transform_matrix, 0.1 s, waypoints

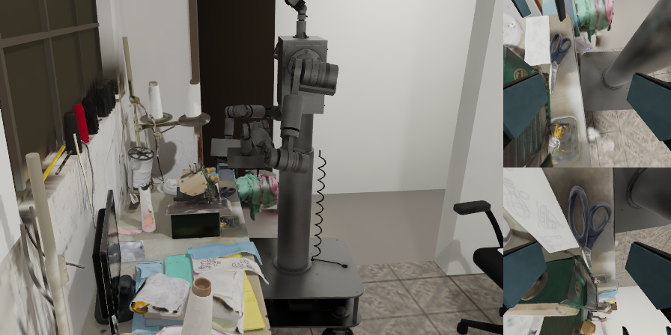R 336 -41 110, 6 37 -93, -98 18 1, 82. L 240 155 174, -2 -58 -82, -100 3 0, 82. Base. Camera 239 1915 841, -1 -94 -34, -100 1 0
right matrix: -0.171 -0.983 0.061 0.336 -0.912 0.181 0.368 -0.041 -0.373 0.008 -0.928 0.110; gripper: 0.082
left matrix: -0.030 -0.999 -0.019 0.240 -0.816 0.035 -0.577 0.155 0.577 -0.002 -0.817 0.174; gripper: 0.082
base: 0.000 0.000 0.000

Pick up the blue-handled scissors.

right matrix: -0.170 -0.984 0.051 0.338 -0.910 0.177 0.374 -0.025 -0.377 0.017 -0.926 0.086
left matrix: -0.033 -0.999 -0.023 0.239 -0.817 0.040 -0.576 0.155 0.576 0.000 -0.817 0.174
